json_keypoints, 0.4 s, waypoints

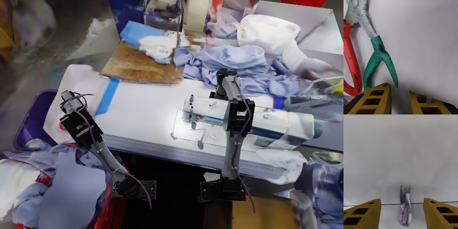R 440 -210 121, -12 5 -99, -24 -97 -2, 47. L 344 561 72, -3 34 -94, 5 -94 -34, 14. Camera -84 41 1045, 46 0 -89, 2 -100 1
{"right": {"points": [454.4, -215.5, 240.4, 448.4, -177.6, 121.9, 432.2, -242.4, 120.8]}, "left": {"points": [348.0, 520.2, 185.2, 345.1, 544.6, 66.5, 343.6, 576.7, 78.0]}}

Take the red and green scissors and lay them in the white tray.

{"right": {"points": [449.4, -216.8, 220.8, 435.7, -178.5, 103.0, 419.5, -243.7, 102.9]}, "left": {"points": [348.2, 519.5, 178.7, 345.8, 536.8, 57.5, 343.6, 582.6, 73.8]}}
